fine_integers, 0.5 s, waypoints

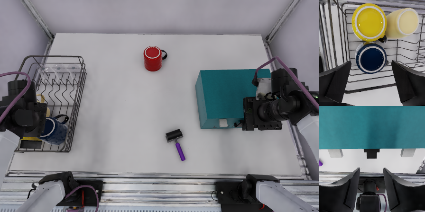R 202 -309 144, 29 1 -96, 3 -100 0, 50. L 192 407 149, 18 60 -78, 98 -1 22, 86. Camera -1 0 728, 43 0 -90, 1 -100 0
20239,-30871,14398,-31032,-486,-4615,4997,19183,40663,14924,-18495,-19793,-8566,8598

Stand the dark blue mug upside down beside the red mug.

20239,-30871,14398,-31034,-490,-4602,5004,19216,40425,14845,-18701,-19786,-8460,8640
